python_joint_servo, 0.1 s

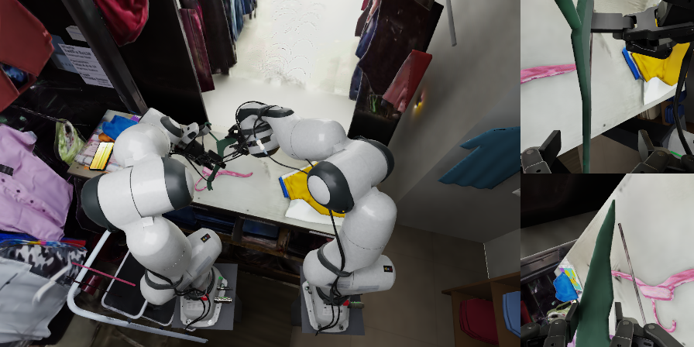R joints -1 18 38 -122 89 164 -6, 550 166 195, 32 70 -64, -59 -38 -71, 41. L joints 46 1 -31 -136 -38 110 57, 425 202 181, -13 -65 -75, -29 -69 66, 85. Camera -171 -3 1184, 50 3 -87, 3 -100 -1
right.servo_j([-0.024, 0.310, 0.660, -2.129, 1.559, 2.856, -0.099])
right.gripper.move(0.041)
left.servo_j([0.796, 0.009, -0.534, -2.373, -0.665, 1.912, 0.989])
left.gripper.move(0.085)

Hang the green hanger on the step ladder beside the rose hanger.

right.servo_j([-0.023, 0.309, 0.659, -2.129, 1.554, 2.859, -0.094])
right.gripper.move(0.002)
left.servo_j([0.794, 0.022, -0.536, -2.372, -0.666, 1.946, 1.007])
left.gripper.move(0.084)
